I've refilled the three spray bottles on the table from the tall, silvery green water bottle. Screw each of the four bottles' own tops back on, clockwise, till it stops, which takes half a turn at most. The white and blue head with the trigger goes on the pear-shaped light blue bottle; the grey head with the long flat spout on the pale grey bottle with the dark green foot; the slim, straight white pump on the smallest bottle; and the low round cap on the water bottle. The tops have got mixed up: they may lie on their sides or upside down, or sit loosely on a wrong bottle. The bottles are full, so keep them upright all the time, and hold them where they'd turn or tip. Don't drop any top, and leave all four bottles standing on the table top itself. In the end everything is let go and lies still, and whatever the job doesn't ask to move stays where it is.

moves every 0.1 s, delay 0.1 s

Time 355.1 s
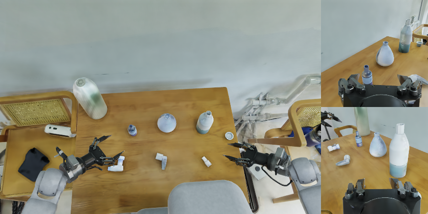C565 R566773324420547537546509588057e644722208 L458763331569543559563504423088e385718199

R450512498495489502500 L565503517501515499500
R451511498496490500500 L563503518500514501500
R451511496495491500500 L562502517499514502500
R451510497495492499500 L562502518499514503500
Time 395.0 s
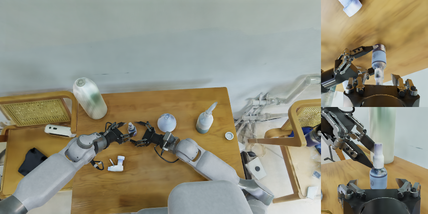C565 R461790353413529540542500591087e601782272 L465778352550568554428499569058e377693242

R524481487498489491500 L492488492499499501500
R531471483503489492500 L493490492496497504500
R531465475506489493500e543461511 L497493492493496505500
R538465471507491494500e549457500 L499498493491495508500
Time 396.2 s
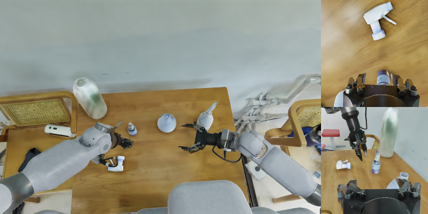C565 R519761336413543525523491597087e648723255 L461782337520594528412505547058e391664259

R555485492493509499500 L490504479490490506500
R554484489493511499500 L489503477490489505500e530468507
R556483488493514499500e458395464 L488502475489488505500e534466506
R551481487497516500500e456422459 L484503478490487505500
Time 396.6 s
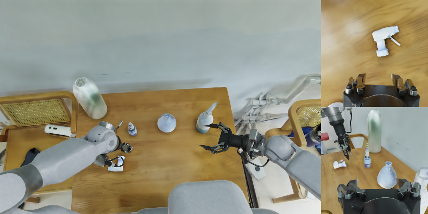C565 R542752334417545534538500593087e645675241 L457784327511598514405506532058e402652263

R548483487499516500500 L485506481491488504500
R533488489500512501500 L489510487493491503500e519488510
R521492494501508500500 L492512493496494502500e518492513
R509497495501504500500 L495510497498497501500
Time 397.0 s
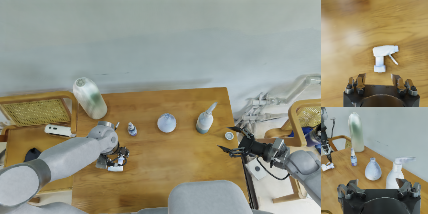C565 R560745331426545549555500583087e631654226 L453787320505600504401504516058e410646266

R503498497 L498507499
R499500498 L500503501
Le506497503
Le506497502
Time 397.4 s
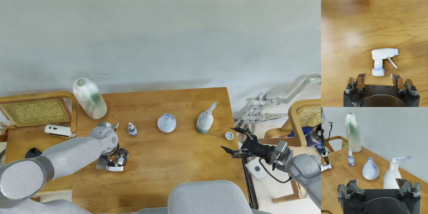C565 R561745330427545551557500582087e629652223 L452789319505600502401504514058e412646268

L498500502
L499500502
hold
hold
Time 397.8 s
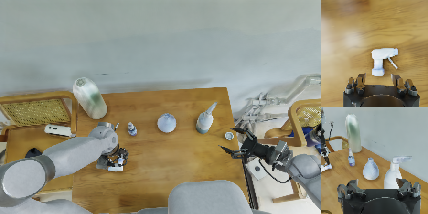C565 R561745330427545551557500582087e629652223 L452790319504600502401504514058e413645269

hold
L501510501
L501521502
L502523500
L502520500
L501511500
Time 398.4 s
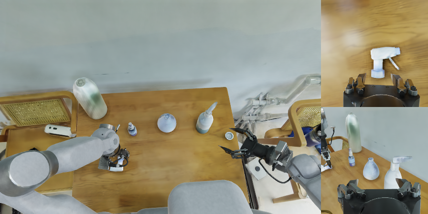C565 R561745330427545551557500582087e629652223 L452797320504600503401504514058e412648274

L501504499
hold
hold
hold
L501500500500500500460
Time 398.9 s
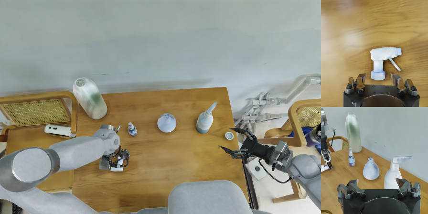C565 R561745330427545551557500582087e629652223 L453798320504600503401504514058e413650277

L500500500500499500460
L500500500500499500460
L500500499500500500470
L499500499500500500470
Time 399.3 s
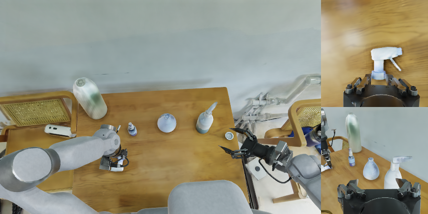C565 R561745330427545551557500582087e629652223 L453798320505600503401504514031e413650277

L499500500500500500470
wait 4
L499494500
L498488500501501500490
L493485502502505500490
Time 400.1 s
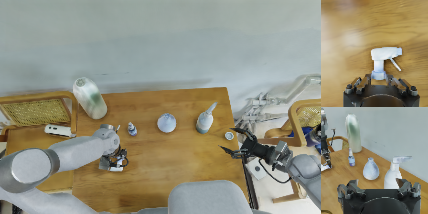C565 R561745330427545551557500582087e629652223 L452797320504600503401504514031e412649275

L487484502503508500490
L478490504503514499490
L473496504503519499490e485502479
L468501506501519500490e493500488
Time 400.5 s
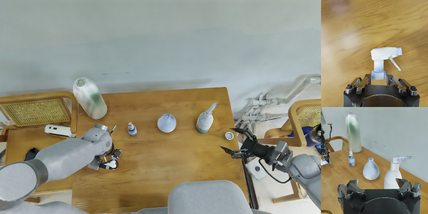C565 R561745330427545551557500582087e629652223 L445792321505600506405503532031e406649266

L465501506498521502490
L470504506497517502490
L476507506497513502490e513495514
L486510502497508501490e524489521
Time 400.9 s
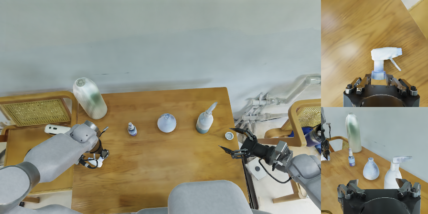C565 R561745330427545551557500582087e629652223 L433793322505600502418503558031e404651264

L490511501499503502490
L495509499
L498506500e520492515
L500503501e521490513
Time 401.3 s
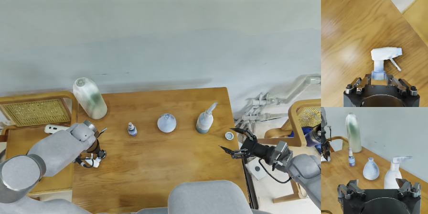C565 R561745330427545551557500582087e629652223 L430797323504600501421503562031e409649270

L497501499
hold
hold
hold
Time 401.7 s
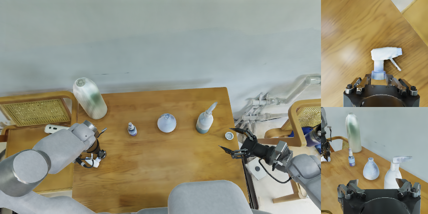C565 R561745330427545551557500582087e629652223 L430798322504600500421503562031e413647272

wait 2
L500500500499501500529
L500500500499501500529
L500500501500500500524
L500500500500500500508
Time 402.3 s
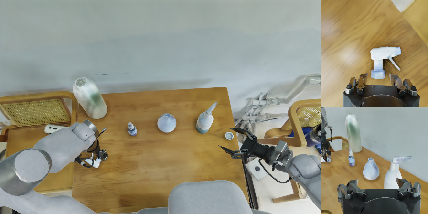C565 R561745330427545551557500582087e629652223 L430798322504600500422503562054e414646273

hold
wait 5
L500494500
L500487500
R497505502500500502500 L498481500504500498500e509484482
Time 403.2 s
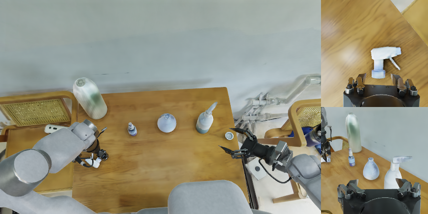C565 R561745330427545551557500582087e630653224 L430796322504600499422504562059e414646271

R494509503501500504500 L496477498506500496500e505482472
R481520505503499508500 L492482493511501491500
R472529507506499511500 L492487494517501486500
R460535506507500512500 L493495487517499483500
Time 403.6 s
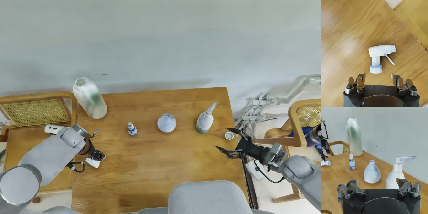C565 R555750332423536552556500583087e637662230 L428788323514598513424502565059e411642258

R454537506507501511500 L493498489517500483500
R450536508506504510500 L493501489516499485500
R452536512505508507500 L493501490515498486500
R454532518501512503500 L495502490514497486500
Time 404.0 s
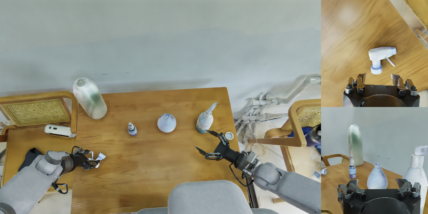C565 R537765336422519559560499580087e650694246 L426787319535586537425502566059e399649237

R456527524498515501500 L493502491514496486500
R458515525497516500500 L494504494512496488500
R462509527496517498500 L495506496510496490500
R470501524497512499500 L500507501508497493500
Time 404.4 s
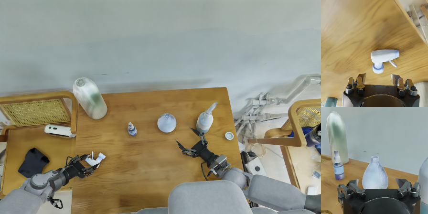C565 R521776346439523576578499563087e648732255 L426787317548569554423502564059e393656230

R476498520498507500500e471554513 L501510503505497496500
R488501515499504499500e481532506 L503507505502498498500
R495502509 L502505503e492514489
R500503505 L501502503e495510489
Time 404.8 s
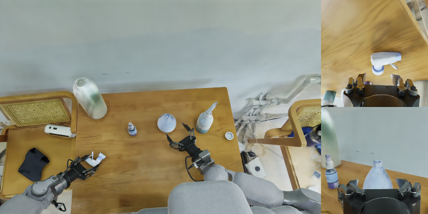C565 R512776352446525580583500556087e638753261 L427790318549564560422503562059e389662229

R500501503 L501499503
R500500502
R500501502
R501501502
hold
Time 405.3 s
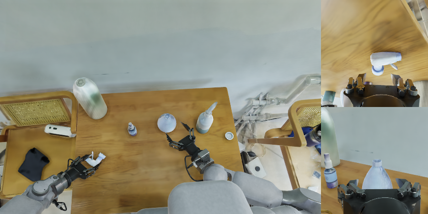C565 R512777353446525581583500555087e637754261 L427790319549563560421503562059e388665227

hold
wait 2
R494504510 L505507505501500499487
R488507519 L510515511502501499487
R487509523 L512516511502501499491
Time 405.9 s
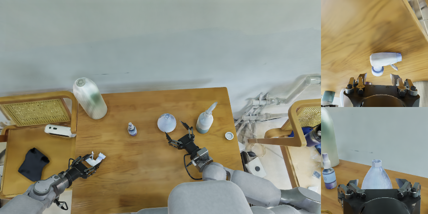C565 R510777356446525581583500555087e635756262 L428792320550562560422502562052e387667227

R487511523 L510513510502500500500
R488511520 L505507505
R490509517499500499500 L502502502
R495506509
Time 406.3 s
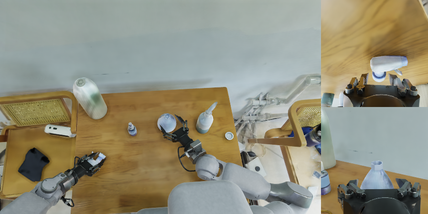C565 R505781365447525581583500555087e629763268 L431797323550561562422501562047e383674228

R498502503e496506498
R499502499e497505496
R500502499
R500502499
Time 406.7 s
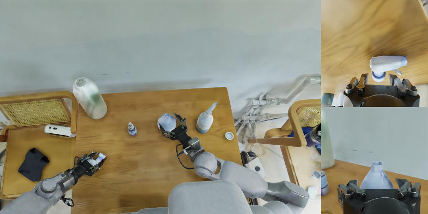C565 R504781367447526581583499555087e627764268 L431797323550561562422501562047e383674228

hold
hold
hold
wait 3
R500500500500500500460 L500500500500500500460
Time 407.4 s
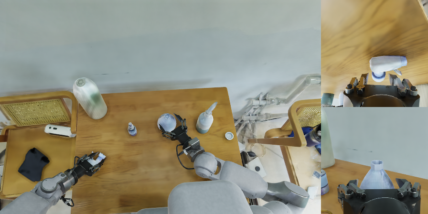C565 R504782366447526580583500555087e627765268 L431797323550561562422501562047e383674228

R500500500500500500460 L500500500500500500460
R500500500500500500460 L500500500500500500467
R500500500500500500460 L500500500500500500470
R500500500500500500460 L500500500500500500470
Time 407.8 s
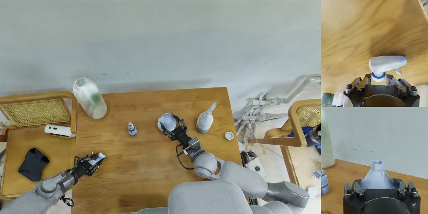C565 R504782366447526580583500555068e627765268 L431797324550561562422501562031e383674228

R500500500500500500460 L500500500500500500470
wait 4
L501493500
L501487500499499499490
L506477503495496496490
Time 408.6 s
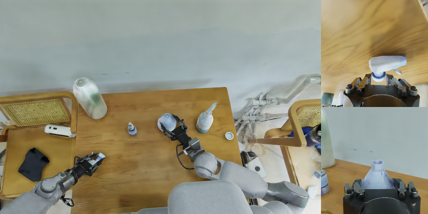C565 R504782366447526580583500555068e627765268 L431796323550561562421502562031e384673228

L511471506492493494490
L520467511488489491490
L526468513483486487490
L532467516482484486490
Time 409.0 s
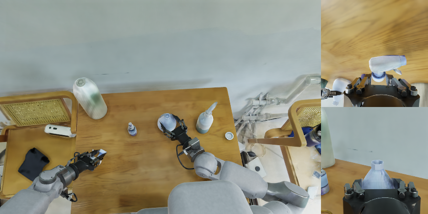C565 R504782366447526580583500555068e627765268 L435786326548565558414521547031e387666226

L532468518482482486490e505492500
L533470518484482486490e502496504
L531474517484482487490
L533475517485482487490
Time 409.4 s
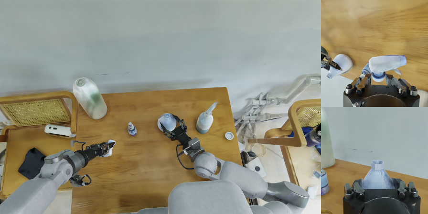C565 R504782366447526580583500555068e627765268 L447774334547570554414549511031e388664226

L534476519487482487490
L535479519488481486490
L536480520488479484490
L538483521489477483490
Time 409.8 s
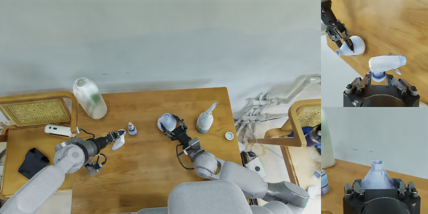C565 R504782366447526580583500555068e627765268 L459765343545571554429565474031e386668231

L539485523490476482490
L540490520490476480490
L539494519490476480490
L538498517491476480490
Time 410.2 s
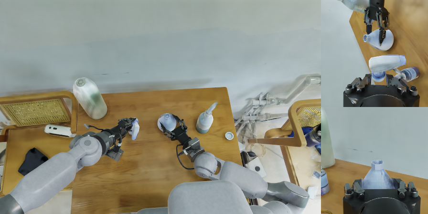C565 R504782366447526580583500555068e627765268 L473759354543566561467575442031e385671245

L536501515491477479490
L533505511491478479490e508511543
L530506510491477480490
L529506505490478481490
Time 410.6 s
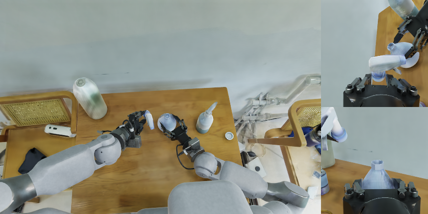C565 R504782366447526580583500555068e627765268 L485758362539560570516570430031e388673263

L528506503490479482490
L526505501489479482490e520501537
L525505500488479482490e523498535
L523502501488478482490
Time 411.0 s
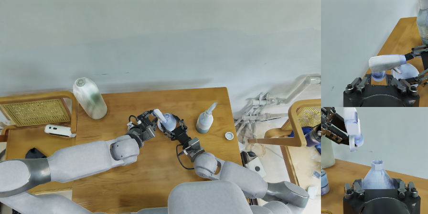C565 R504782366447526580583500555068e627765268 L494761364532561572558548434031e394676278

L522501499488476481490
L522501498488476482490
L522502497487477482490
L517504498490482486490
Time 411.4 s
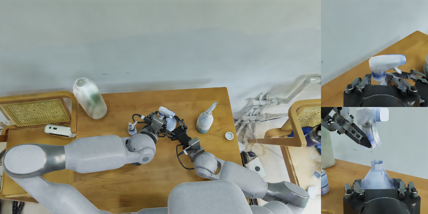C565 R504782366447526580583500555068e627765268 L502762364523567571588516456031e402678291

L513506499493487490490
L508508498495492494490
L505506499498497498490
L502504499
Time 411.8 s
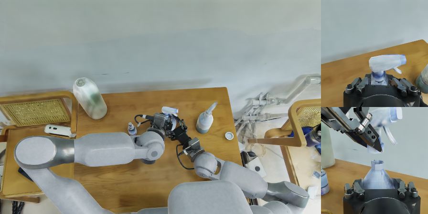C565 R504782366447526580583500555068e627765268 L506764364520570569596500472031e407680297

L501502499
hold
hold
L501504500
L502507501500500502490
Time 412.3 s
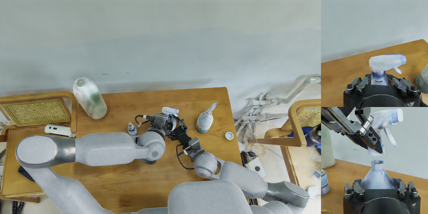C565 R504782366447526580583500555068e627765268 L506765363520570569596500472031e407680298

L502509501500500503490
L502508501500500503490
L500509500
L500510500
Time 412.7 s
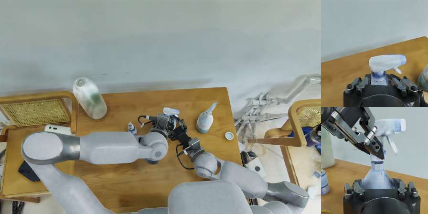C565 R504782366447526580583500555068e627765268 L507768364518571569596503472031e410681300

L499509500
L500506500
L500503500
hold
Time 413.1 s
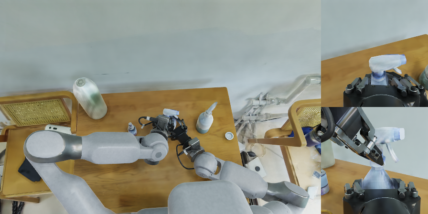C565 R504782366447526580583500555068e627765268 L506771364517571568596504472031e411682301

hold
hold
L501503499
L501507499
L501507499
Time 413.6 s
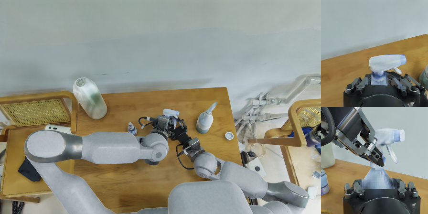C565 R504782366447526581583500555068e627765268 L507771364517570569596503472031e411682301

L500507498499502501490
L499507497499505501490
L499507497499509500490
R498500498 L498507497498511500490
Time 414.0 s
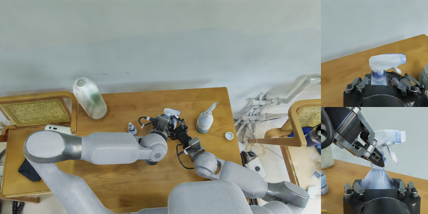C565 R504782367447526581584499555067e627765268 L507771365521569569594504467031e409683300

R498500498 L498507496498515501490
R498501498 L498506496499518501490
R498501498 L497505496498518500490
R498501498 L497505497498518500490
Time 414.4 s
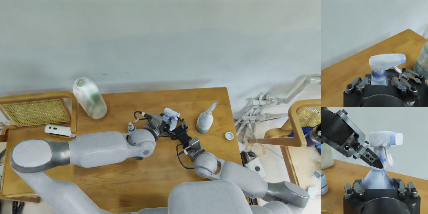C565 R504782367447526581584499555067e627765268 L508772365536569562584505446031e401683293

R498501498 L498505497499518501490
R498501499 L498505497499517501490
R498501499 L498505497498517500490
R498501498 L498505497498517500490
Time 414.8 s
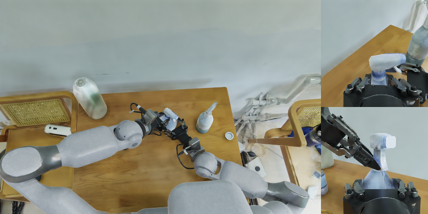C565 R504782367447526581584499555067e627765268 L508773364551570551566506425031e396684287

R498501498 L498505498499517500490
R498501499 L498506498499517501490
R498501499 L498507497498518501490
R498501498 L498507497498519501490
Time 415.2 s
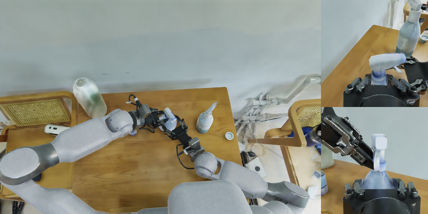C565 R504782367447526581584499555067e627765268 L508773364562570536545506411031e395684286

R498501498 L498507498499519501490
R498501499 L498507498499519501490
R499501499 L498508498499519501490
R499501499 L498509498499519501490
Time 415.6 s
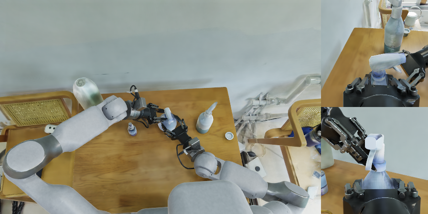C565 R504782367447526581584499555067e627765268 L508773364570569517517506402031e399683290

R498501499 L499509498498519502490
R498501499 L499509498498519502490
L499509498499519502490
L499509498500520502490
